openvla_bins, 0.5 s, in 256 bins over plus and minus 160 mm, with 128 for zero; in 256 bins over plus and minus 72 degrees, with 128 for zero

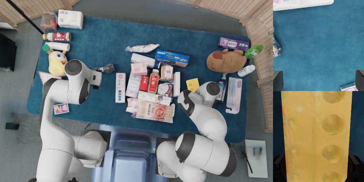R 372 39 1445, 0 15 99, -98 19 -3, 66. L -249 -35 1231, 0 17 98, -13 98 -17, 85. Camera 1507, 0 -15 -99

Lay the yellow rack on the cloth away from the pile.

129 133 165 128 128 128 78 128 128 128 128 128 128 255
